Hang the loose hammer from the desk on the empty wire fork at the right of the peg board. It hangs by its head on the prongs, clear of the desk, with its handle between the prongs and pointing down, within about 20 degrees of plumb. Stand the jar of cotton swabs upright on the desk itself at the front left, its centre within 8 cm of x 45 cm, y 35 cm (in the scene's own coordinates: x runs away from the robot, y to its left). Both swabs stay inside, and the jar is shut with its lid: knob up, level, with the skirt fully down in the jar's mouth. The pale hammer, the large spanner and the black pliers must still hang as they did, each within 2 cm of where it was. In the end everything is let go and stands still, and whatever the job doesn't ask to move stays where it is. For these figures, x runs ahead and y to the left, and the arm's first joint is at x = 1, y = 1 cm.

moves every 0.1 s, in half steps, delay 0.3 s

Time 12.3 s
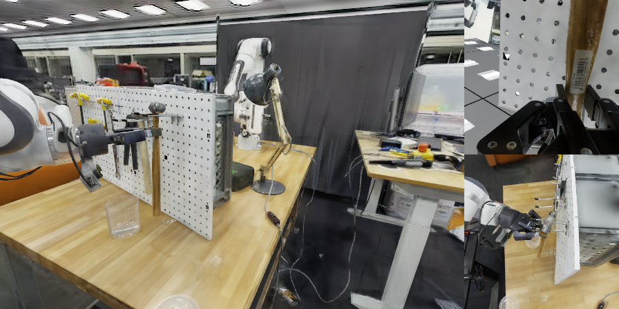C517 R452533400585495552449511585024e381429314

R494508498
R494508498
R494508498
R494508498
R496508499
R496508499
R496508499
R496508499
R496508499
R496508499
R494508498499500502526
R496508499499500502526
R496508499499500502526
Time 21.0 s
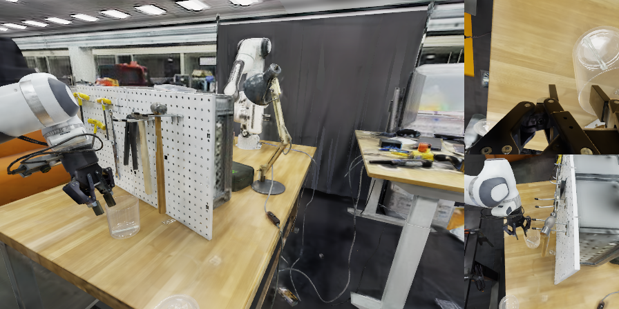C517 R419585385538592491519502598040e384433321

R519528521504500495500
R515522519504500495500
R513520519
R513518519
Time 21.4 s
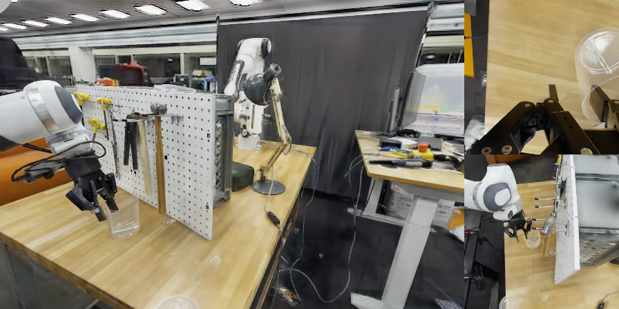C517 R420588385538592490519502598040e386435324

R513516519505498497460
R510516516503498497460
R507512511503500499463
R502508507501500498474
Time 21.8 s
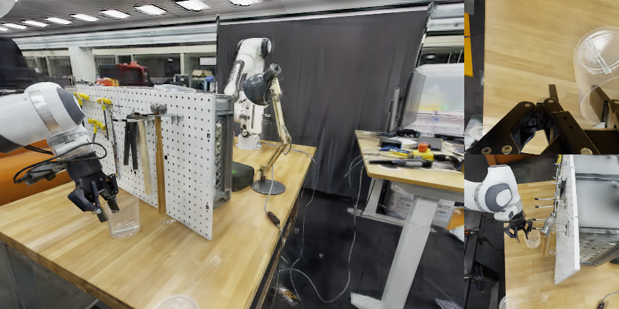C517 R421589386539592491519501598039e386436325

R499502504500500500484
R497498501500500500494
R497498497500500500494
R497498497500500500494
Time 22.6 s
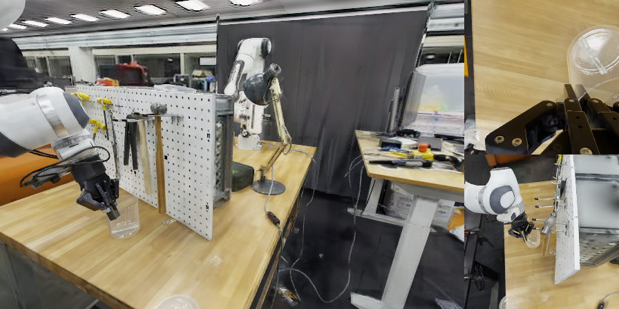C517 R423591388540591492519500598006e386437328

R499498496
R499498496
R499498496
R499498496
R499498496
R499498496
R499498496
R499498496
R499498496
R499498497
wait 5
R484476505
R469454511
R422446525
R384444534
R355456539
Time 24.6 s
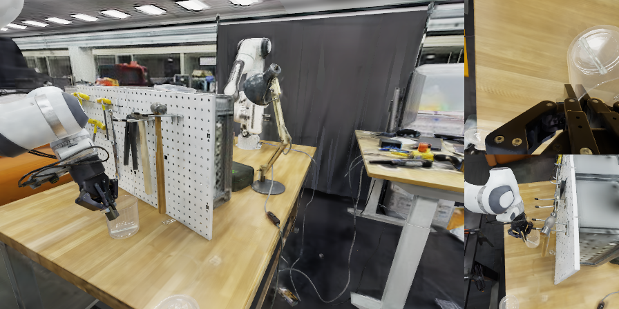C517 R422591388540592493519500598006e386437327

R340470541
R340482545
R345488551
R349492557
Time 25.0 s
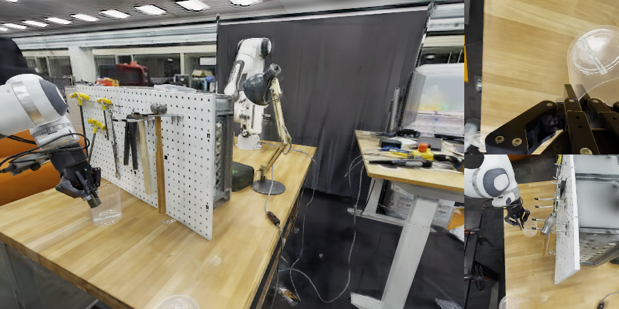C517 R405584393539592494518499598006e380434324

R353498560496504499494
R366512558496504499494
R378522553494506498494
R406540543494506500494
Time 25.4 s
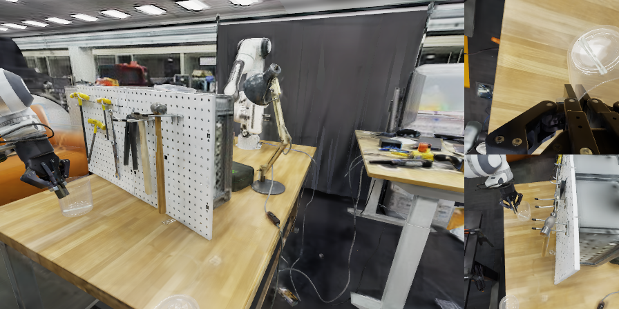C517 R380581399540592495516498599006e372434325

R430556536494506500494
R457560528494506500494
R476560522494506500494
R486546518496506499494
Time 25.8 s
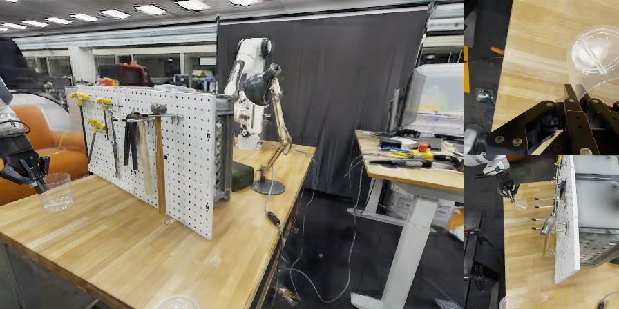C517 R363582404540592496516498599006e367438329

R490536518
R492526518
R494520519
R496516520
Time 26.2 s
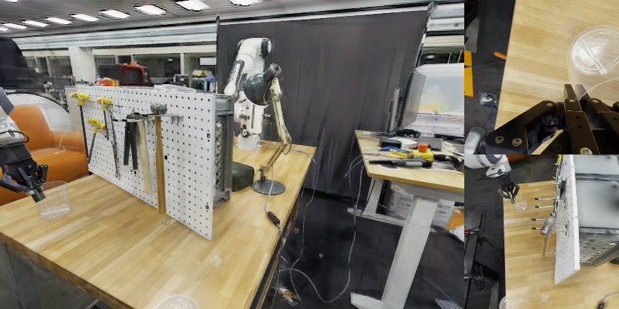C517 R359589405539592493518500598006e366442335

R496514520
R496512520
R494510519
R495510515
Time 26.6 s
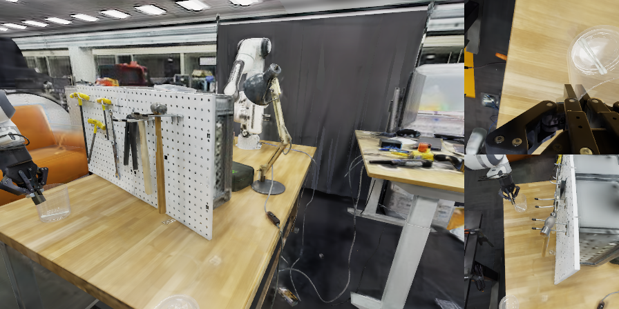C517 R359591405539592492519500598006e365444336

R499508510
R501508504
R502508501
R503508499
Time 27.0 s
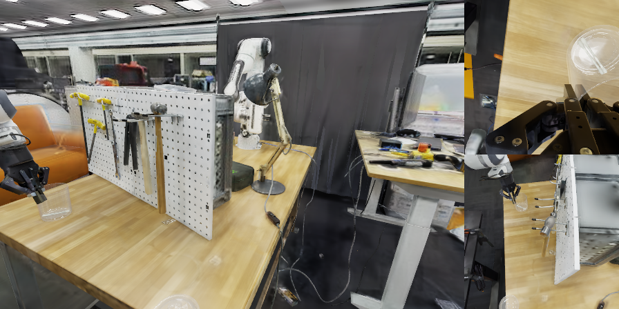C517 R358591407539592493519499598006e365445337

R501508496
R501508496
R503508497
R503508497
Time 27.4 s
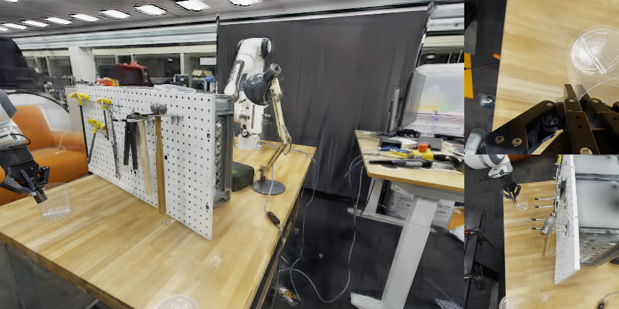C517 R358591408540592493519499598006e365445338

R503508497498500499528
R503508497498500499528
R503508497498500499527
R500502500498500499517
R499492502500500500507
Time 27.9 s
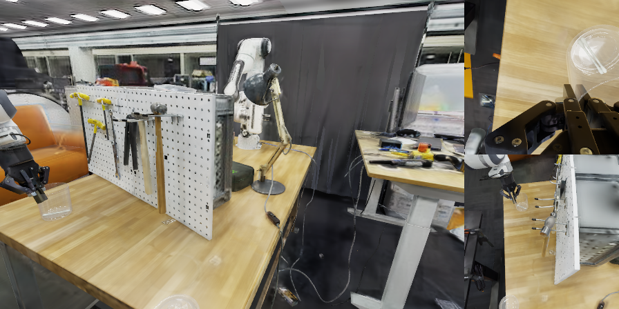C517 R358592407540591493519499598012e365445338

R499488502
R500488500
R501488496
R499490496
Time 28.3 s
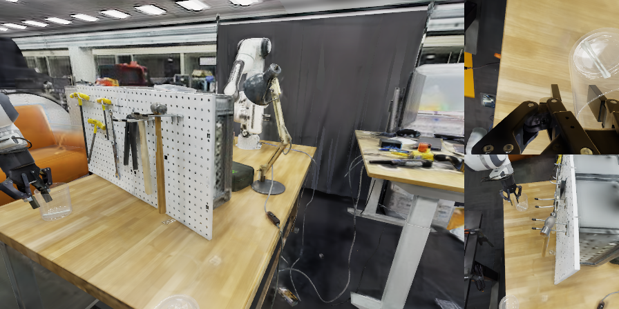C517 R358594407540591492519500598035e365447339

R500490494
R500492494
R498494493
R492468493
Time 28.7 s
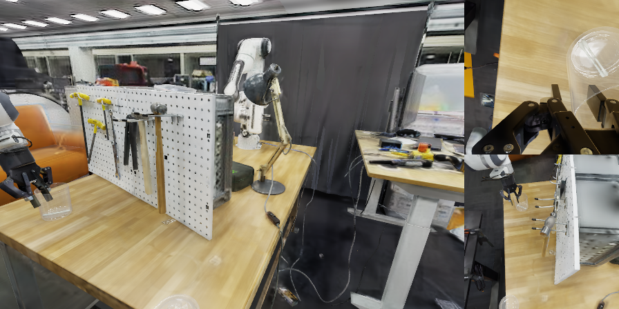C517 R359593408540591492519500598034e365446339

R485442495
R517424474498492506512
R550418449497486510512
R600440419495478515510
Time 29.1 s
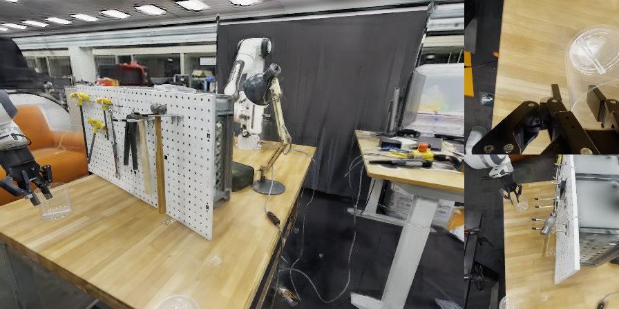C517 R358591408541591493519499598034e365445338

R631464399494474519500
R647486390495472523500
R652496387497470522500
R649502390500468521500
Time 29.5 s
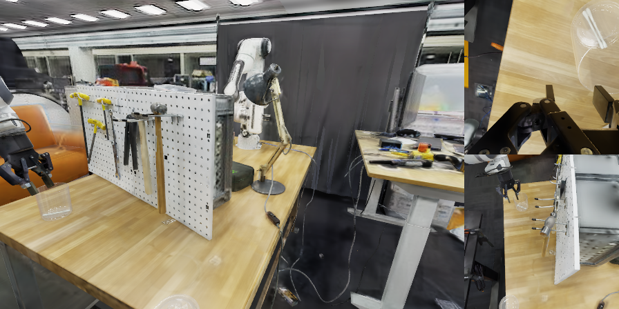C517 R366580404540591494511501599046e368437329

R644502393500466521500
R641504396500466521500
R639502402502466520500
R640502404502466520500
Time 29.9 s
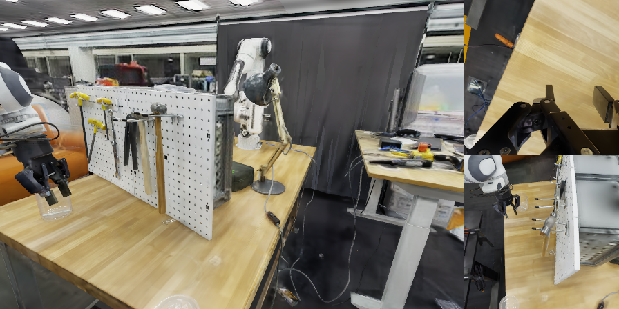C517 R390580388532594495498506600046e376430316

R639504406503466518500
R641504407503466518500
R641504409503466518500
R643506409503468518500
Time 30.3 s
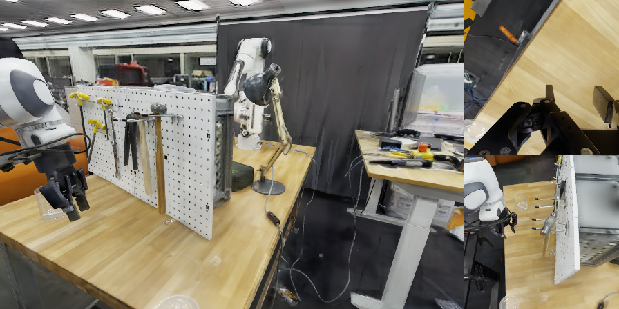C517 R412581372524597497481508598046e383427308

R644506412503468518500
R646506413503468516500
R650510412503466516500
R657514412503466516500
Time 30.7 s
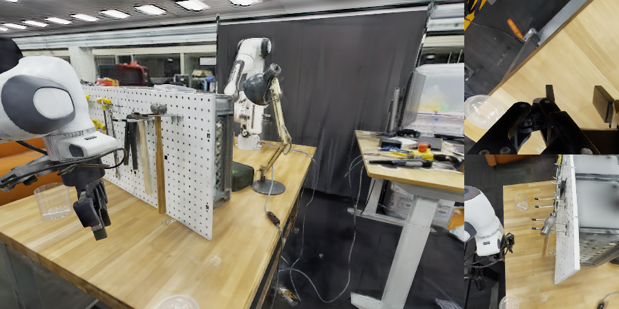C517 R434582358515599498465507594046e390426302

R667520413501466515500
R658534421500468515500
R644546433498472514500
R603556460498478512500
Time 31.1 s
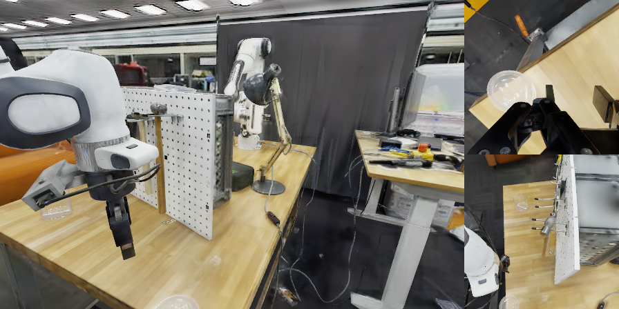C517 R453581343508600500451504587046e396427299

R573560482501484511500
R544548500502490507500
R529534507503494505500
R523520507
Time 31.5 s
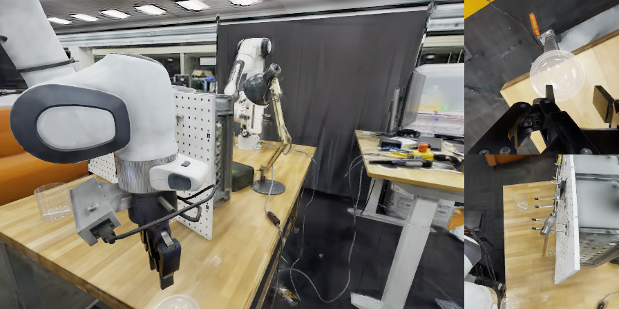C517 R472584331502600499439502580046e406430298

R519512506
R518510504
R518510502
R517510499
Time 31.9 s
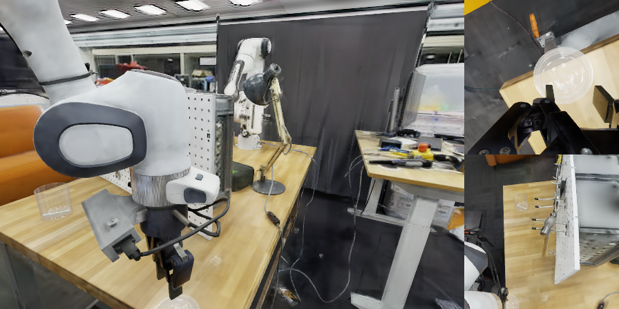C517 R474589331500600499436501577046e411433300

R511508499
R506506500
hold
hold
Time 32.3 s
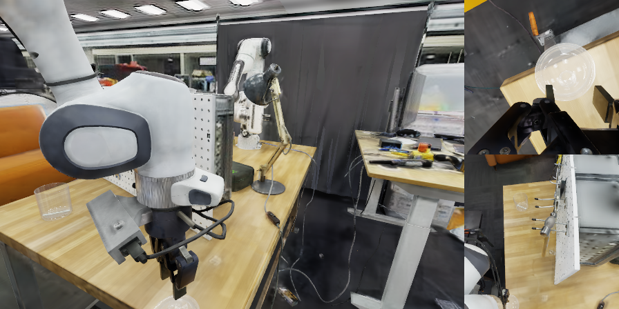C517 R476589331500600500436500577046e413434300

hold
R498496499
hold
hold
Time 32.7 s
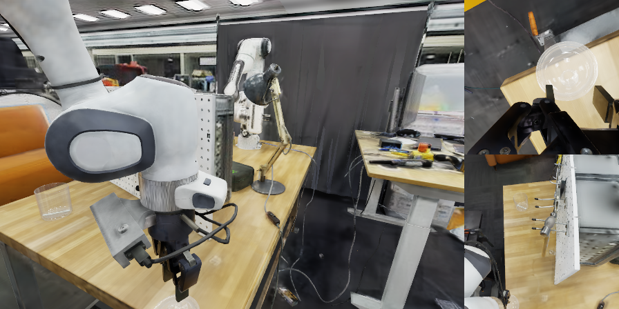C517 R477590331499600500437499577046e414435300

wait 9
R496500499
R496500499
R496500499
R494516498
R494532500
R495548503
R499564504
